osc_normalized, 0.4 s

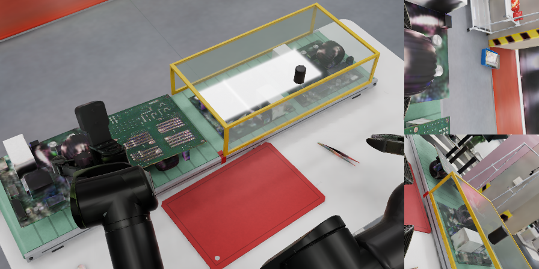R 356 -220 150, 79 59 -18, 38 -70 -60, 48. L 616 367 186, 82 9 -56, 4 -99 -10, 69. Camera -175 512 1128, 57 -32 -76, -49 -87 0

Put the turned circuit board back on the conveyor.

[0.008, -0.004, 0.001, 0.047, 0.031, 0.016, -0.05, 0.160, 0.036, -0.262, -0.010, -0.001, 0.035, 0.39]
